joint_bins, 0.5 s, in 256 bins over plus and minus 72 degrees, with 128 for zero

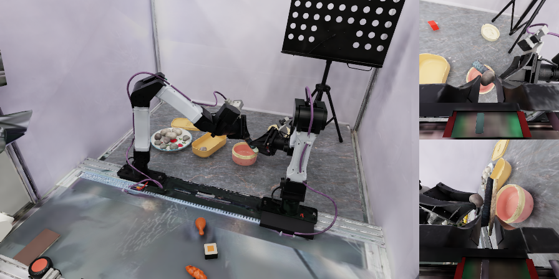R joints 4 91 20 45 -66 41, 248 -119 106, 30 94 -17, 35 -27 -90, 32. L joints -67 96 54 13 -42 -39, 260 -69 144, 86 -34 -37, -24 -92 29, 35. Camera -778 -256 817, 79 26 -56, 32 -95 0

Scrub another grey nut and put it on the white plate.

128 128 128 123 127 126 0 139 128 128 128 127 128 0
